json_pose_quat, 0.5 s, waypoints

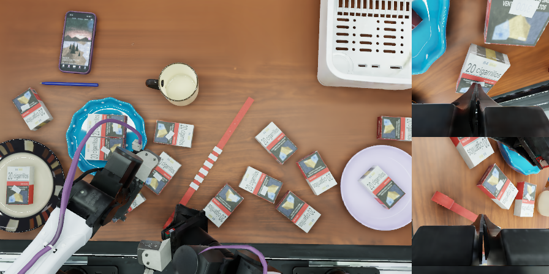R 172 59 70, 39 68 -63, 86 -1 52, 0. L 186 198 40, 2 -1 -100, -54 -84 0, 0. Camera 278 -22 844, 8 2 -100, 0 -100 -2
{"right": {"position": [0.172, 0.059, 0.070], "rotation": [0.072, -0.569, -0.699, -0.427], "gripper": 0.000}, "left": {"position": [0.186, 0.198, 0.040], "rotation": [0.003, 0.960, -0.279, 0.013], "gripper": 0.000}}

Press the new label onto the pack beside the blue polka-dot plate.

{"right": {"rotation": [0.069, -0.572, -0.697, -0.427], "gripper": 0.001}, "left": {"position": [0.183, 0.199, 0.033], "rotation": [0.000, 0.960, -0.279, 0.001]}}
